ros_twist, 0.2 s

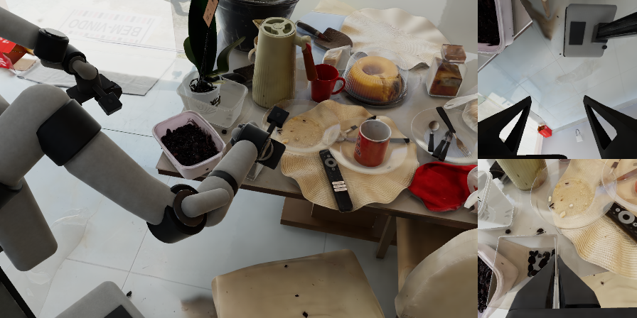R 570 -171 75, 54 33 -77, 32 -93 -17, 3. L 302 184 145, -1 0 -100, -100 -1 1, 89. Camera -87 -751 990, 47 49 -73, 72 -69 0

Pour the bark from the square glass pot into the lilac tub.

right_twist: {linear: {x: -0.011, y: 0.004, z: 0.074}, angular: {x: 0.01, y: 0.02, z: 0.00}}
right_gripper: {position: 0.000}
left_twist: {linear: {x: 0.000, y: 0.000, z: 0.000}, angular: {x: 0.00, y: 0.00, z: 0.00}}
left_gripper: {position: 0.089}
